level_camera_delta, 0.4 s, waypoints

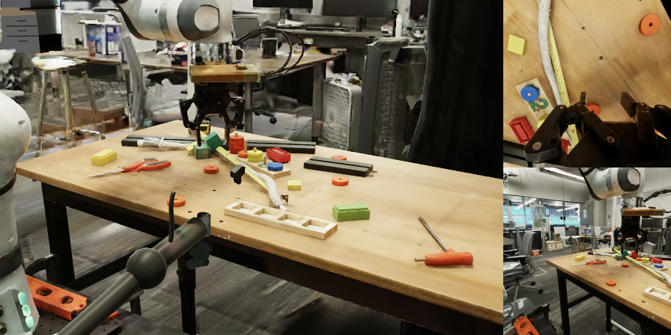R -83 344 1262, 1 100 -2, -97 0 -24, 54. Camera 437, 0 30 95, 100 0 0

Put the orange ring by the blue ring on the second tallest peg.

R438505374503532500499
